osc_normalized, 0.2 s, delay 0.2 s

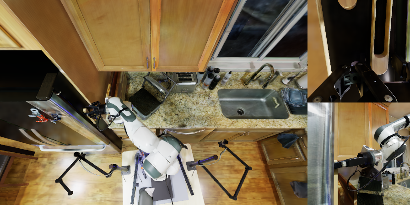R 367 481 500, 11 98 -13, -99 13 8, 44. Camera -121 54 1436, 46 -6 -89, -14 -99 0

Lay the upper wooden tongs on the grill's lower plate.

[-0.003, 0.009, 0.001, -0.011, -0.007, -0.014, 0.99]
